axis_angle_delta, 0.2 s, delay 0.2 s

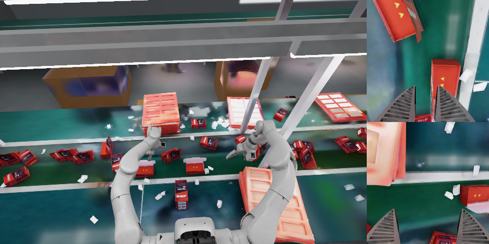R 557 -363 200, 10 25 -96, 0 97 25, 118. L 645 268 141, 7 25 -97, -100 -1 -7, 38. Camera -107 34 1324, 68 -3 -73, -6 -100 -2

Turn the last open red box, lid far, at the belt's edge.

right position: 0.0 0.0 0.0; rotation: 0.79 -0.42 0.46 0.1; gripper: 11.8
left position: 0.5 -3.0 3.6; rotation: 0.43 -0.74 0.52 15.7; gripper: 6.3
